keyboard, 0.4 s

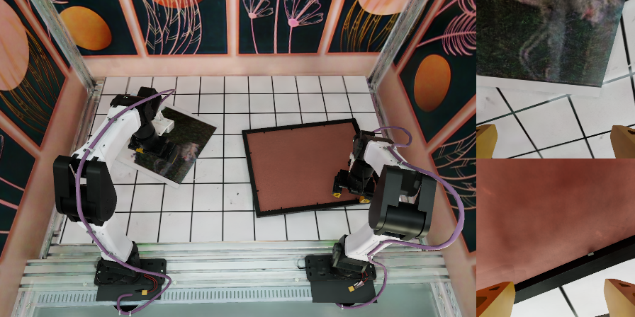R 361 909 383, 5 99 -16, 95 -9 -29, 62. L -252 823 488, 1 100 5, 93 1 -36, 78. Camera 948, 0 87 50, 100 0 0

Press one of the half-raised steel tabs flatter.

R> x1
